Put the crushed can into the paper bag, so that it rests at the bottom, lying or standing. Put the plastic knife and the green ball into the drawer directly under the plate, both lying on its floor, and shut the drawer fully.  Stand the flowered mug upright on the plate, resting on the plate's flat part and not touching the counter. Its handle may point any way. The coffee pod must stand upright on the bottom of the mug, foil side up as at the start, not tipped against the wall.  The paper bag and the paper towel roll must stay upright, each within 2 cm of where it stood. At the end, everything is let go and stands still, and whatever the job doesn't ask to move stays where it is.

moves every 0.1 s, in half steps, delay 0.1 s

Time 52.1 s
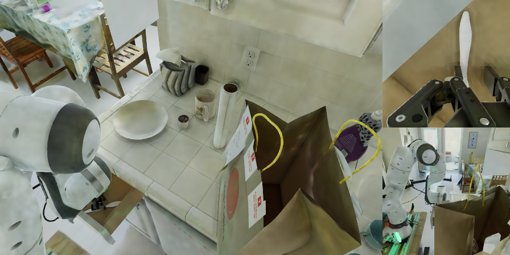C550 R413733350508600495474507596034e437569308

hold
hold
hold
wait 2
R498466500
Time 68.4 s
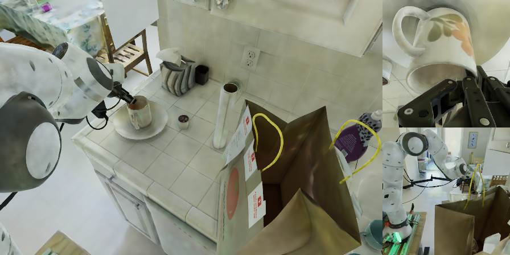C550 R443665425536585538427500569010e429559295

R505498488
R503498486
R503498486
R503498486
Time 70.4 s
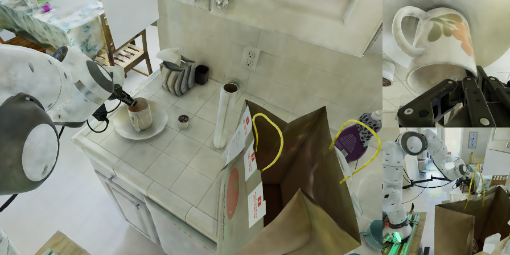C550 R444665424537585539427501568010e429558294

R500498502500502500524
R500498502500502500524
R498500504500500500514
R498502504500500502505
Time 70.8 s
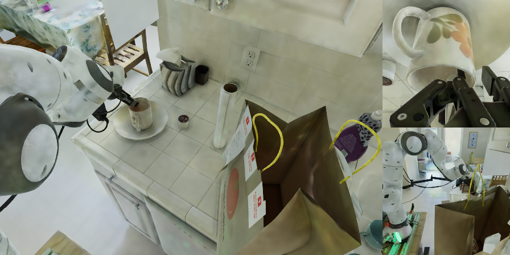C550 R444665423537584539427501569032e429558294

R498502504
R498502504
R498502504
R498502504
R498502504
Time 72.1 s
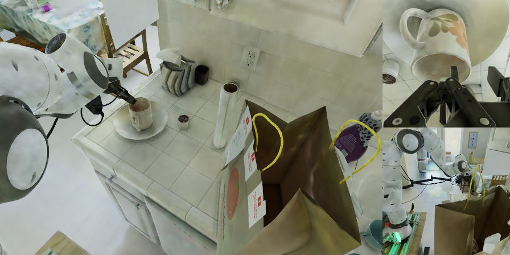C550 R444657421532589534429499570045e429556290

R668506423463496531516
R675526441463494533506
R668546471465494531505
R658564498465494533500
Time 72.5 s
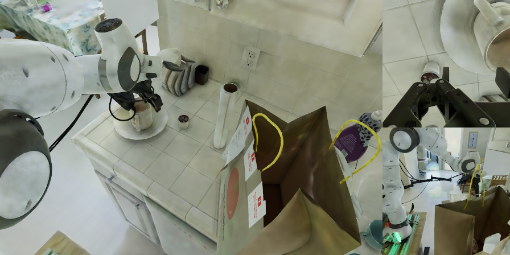C550 R468656408516597517429500570062e434556287

R630566519470496529500
R607564529476496524500
R569544528485496515500
R538522523491496507500
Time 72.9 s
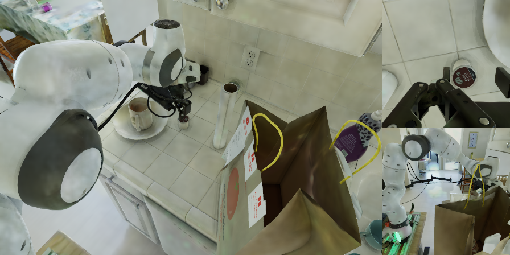C550 R487665407502600503428500570061e444563297

R517506515
R509494507
R508492503
R508494501
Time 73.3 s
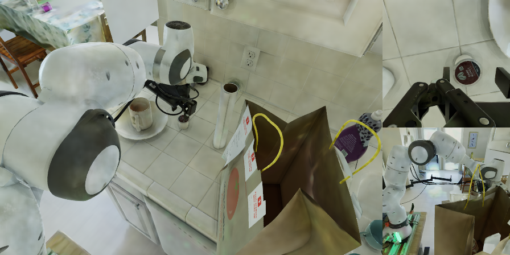C550 R489667409500600500428500569061e447567302

R508498499
R508504499
R508506499
R508504497
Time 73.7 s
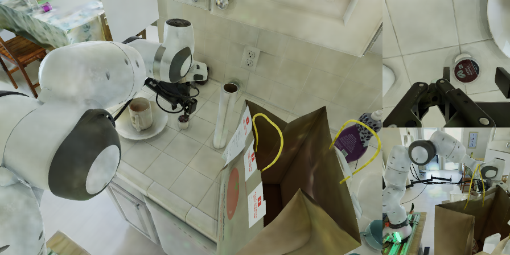C550 R489666410500600500427500569061e447567302

R506502497
R506500497
R504498498
hold
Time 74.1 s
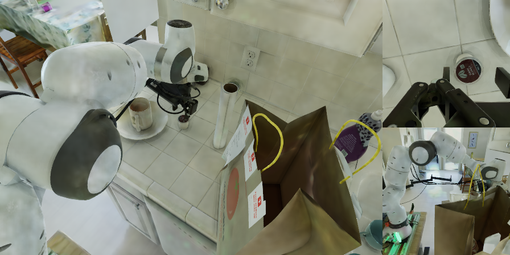C550 R490667410500600499427500569061e448567302

hold
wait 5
R503518508
R508538517
R508552519
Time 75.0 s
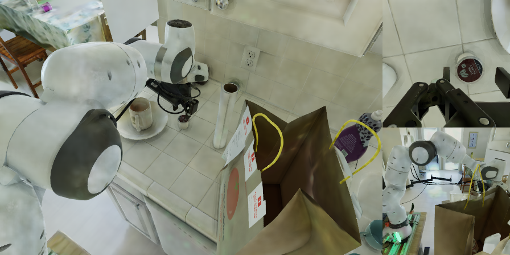C550 R490667409500600499427501568061e448568303

R510560523
R510558521
R508552519
R508534517
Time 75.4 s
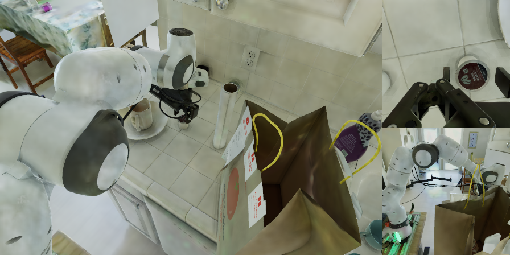C550 R491675410500600498427501568061e449570305

R505520516
R505508514
R505504512
R505504512
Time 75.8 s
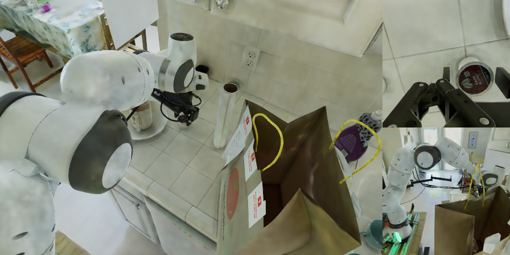C550 R491678411500600498427501568061e450572307

R503504512
R503504510504502500460
R501504506502502500460
R500504504502502500460
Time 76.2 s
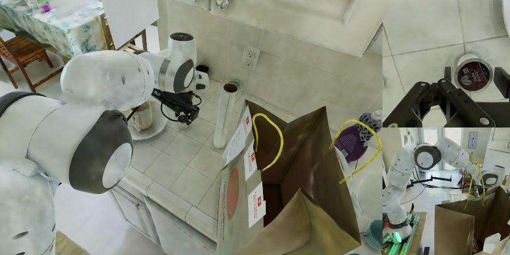C550 R492678412500600499427501568054e450572307

R500502502500502500460
R500504500500502500460
R498504500500502500460
hold
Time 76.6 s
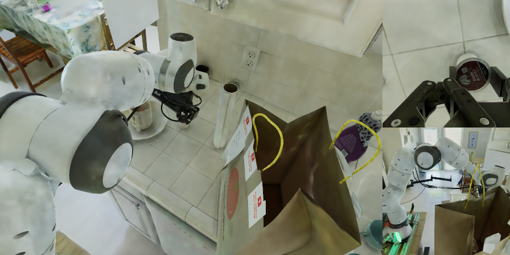C550 R492678412501600500427501568048e450572307

hold
hold
hold
hold
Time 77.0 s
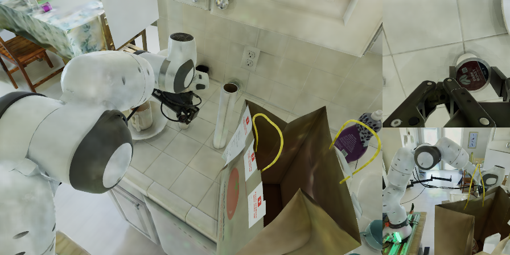C550 R492678412501600500427501569048e450572307

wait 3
R496474496
R491448493
R470414477502500500490
R450382458504500498490
R422360435506500497490
R398350411506500497490
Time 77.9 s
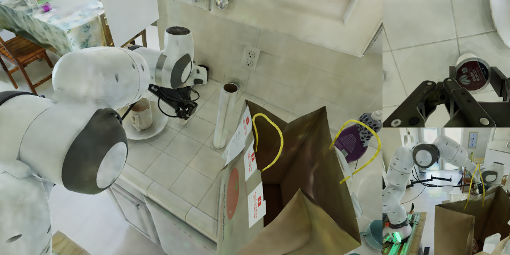C550 R490670413502600502427500568048e447569304

R378360408504500498490
R366374411504502500490
R365410446498502502490
R368442477495502506490
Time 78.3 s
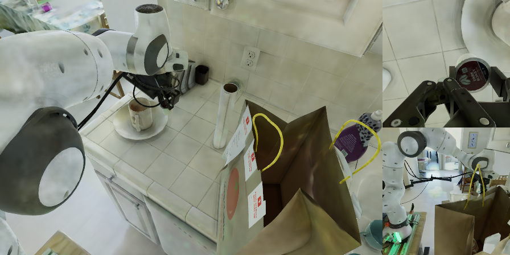C550 R474652408505600506427500568048e438559293

R379472513491502509490
R389490538489500509490
R410492546489500509490
R428492548489500509490
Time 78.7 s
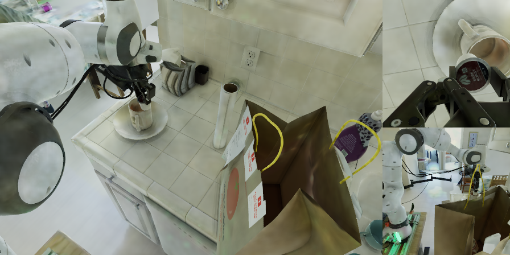C550 R455648410504600504427500568048e434557291

R459490534491502507490
R483486518492502505490
R498482504
R502478496
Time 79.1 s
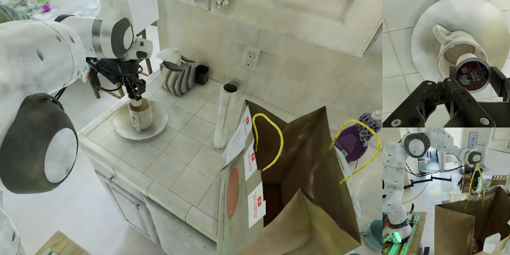C550 R448650416501600501427500569048e434560297

R501478492
R501478490
R501480492
R499488492
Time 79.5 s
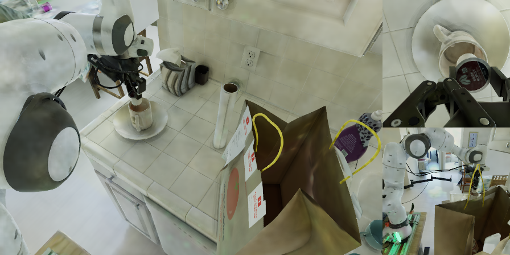C550 R448648416501600500428500569048e434561298

R499494494
R499498494
R502500496
hold
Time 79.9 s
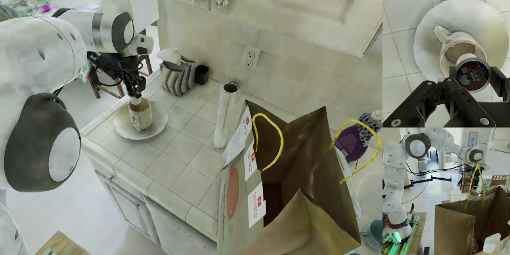C550 R448647415500600499428501569048e435561298

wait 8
R504520498
R510542499
R514558503
R517566509
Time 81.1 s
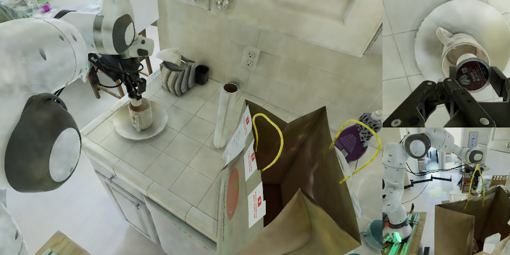C550 R449649414500600498428501569047e435561298

R515562511
R511556513
R509548511
R507542511504496498490
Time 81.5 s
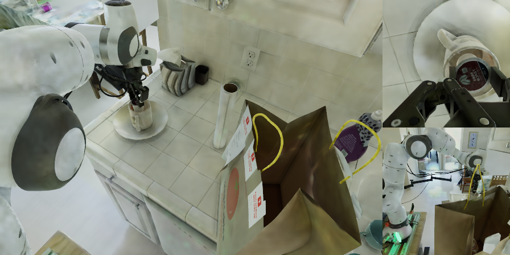C550 R450657414499600498428501570047e436562299

R507530511504496498490
R509520511
R509514513
R509510513
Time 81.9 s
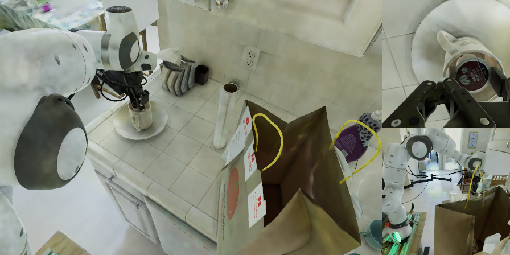C550 R449660414499600498428501570047e436562300

R509510513
R509510513
R507510511
R505510508
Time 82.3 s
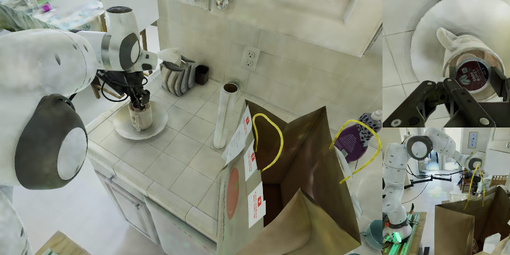C550 R450660414500600499428501569047e436562300

R501506506
hold
hold
hold
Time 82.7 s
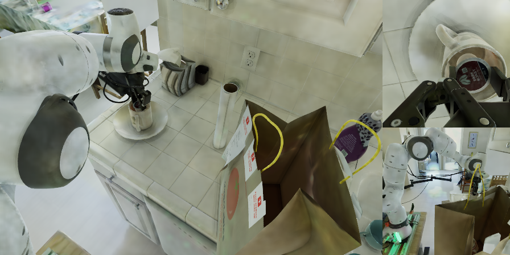C550 R451661415500600500427500568047e436563300

hold
hold
R500498500500502500514
R500498500500502500506
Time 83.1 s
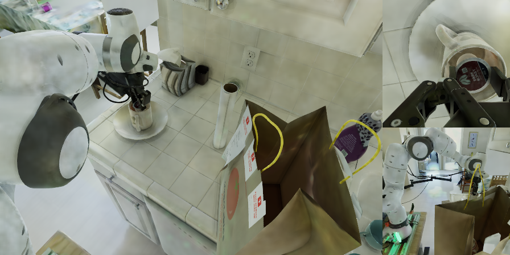C550 R451661415500600500427500568047e436563300

R500498500500502500506
hold
hold
hold
